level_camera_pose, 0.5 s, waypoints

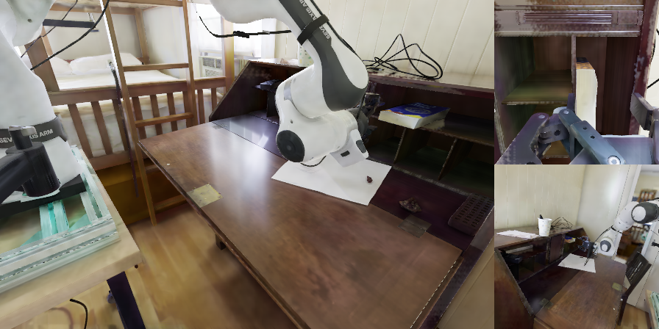R 352 189 639, 78 0 62, 0 -100 0, 64. Camera 354, 0 47 88, 100 0 0
R588547410578500562500400500064

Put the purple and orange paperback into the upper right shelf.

done
